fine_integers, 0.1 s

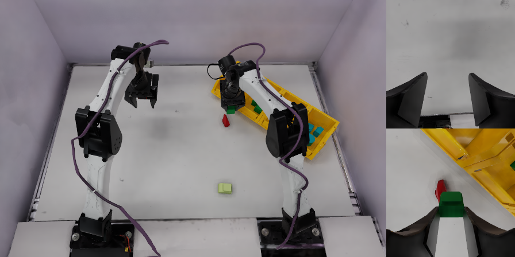R 455 -142 86, 32 -5 -95, 2 -100 6, 31. L 440 186 134, 19 -5 -98, -6 -100 4, 60. Camera -149 25 952, 51 -2 -86, -2 -100 1
45485,-14237,8556,30472,399,5032,3118,44032,18630,13415,30851,-819,2934,5978

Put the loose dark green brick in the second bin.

49511,-22120,11738,29419,6110,5866,0,44024,18633,13395,30852,-819,2932,6006
